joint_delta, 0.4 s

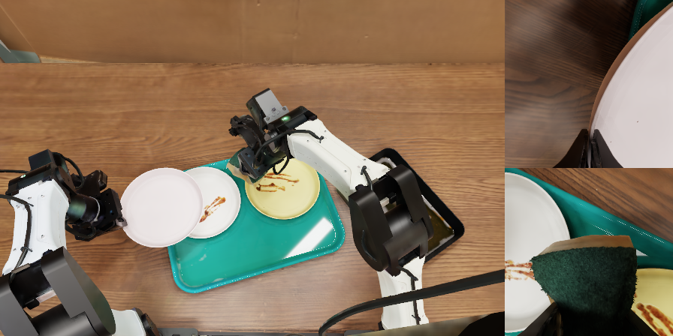R joints 32 122 97 -47 -17 -7, 385 49 92, 11 40 -91, 68 -69 -23, 36. L joints 29 88 58 -63 18 4, 238 320 112, 13 -30 -95, 40 -86 32, 3. Camera -22 30 915, 44 1 -90, 1 -100 -1

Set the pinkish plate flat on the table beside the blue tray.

R500500500500500500495 L676670684494506540497
